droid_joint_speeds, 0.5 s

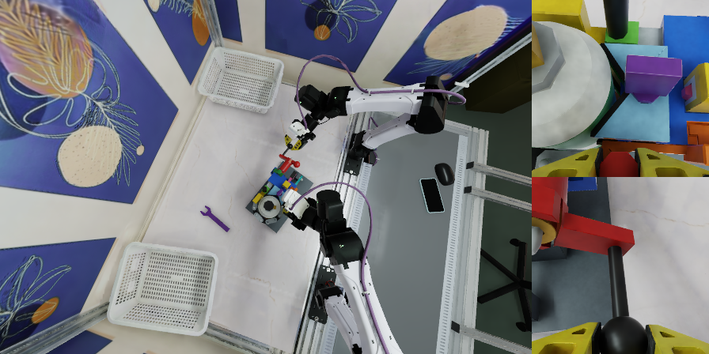R joints -1 74 47 -32 -46 -52, 295 -193 137, 37 70 -61, 89 -45 1, 21. L joints -60 78 65 -41 -28 -35, 242 37 192, 66 -22 -72, -29 -96 3, 17. Camera 293 115 847, 8 -22 -97, -95 -31 -1

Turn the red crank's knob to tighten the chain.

[0.14, -0.30, -0.33, 0.14, 0.07, 0.16, 1.00, 0.00, 0.00, 0.00, 0.00, 0.00, 0.00, 1.00]
